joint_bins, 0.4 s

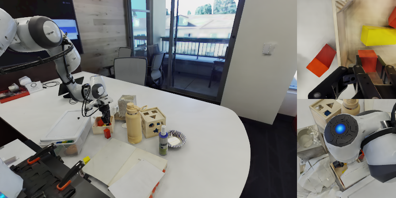R joints 21 57 -7 -99 -5 151 78, 588 130 45, -6 -16 -99, 84 52 -13, 29. Camera 16 -546 658, 77 46 -45, 50 -86 -2

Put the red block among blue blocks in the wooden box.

127 128 128 128 128 128 128 0
